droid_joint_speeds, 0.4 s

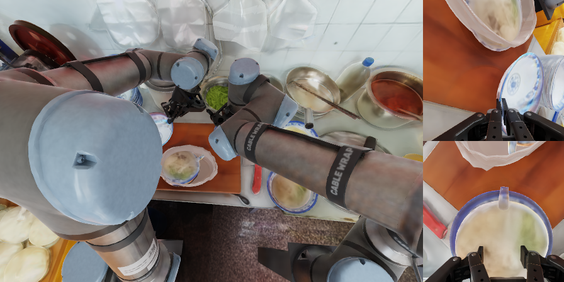R joints -44 -103 -115 -53 90 -89, 445 -40 88, -1 0 -100, 71 70 -1, 54. L joints -99 -113 -99 -84 116 -228, 475 219 109, -32 49 -81, -44 68 59, 5. Camera 73 0 744, 45 7 -89, 8 -100 -4

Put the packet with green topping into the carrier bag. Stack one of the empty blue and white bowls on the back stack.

[0.00, 0.06, 0.05, -0.11, 0.00, 0.00, 0.84, -0.02, 0.04, 0.12, -0.16, -0.01, -0.02, 1.00]
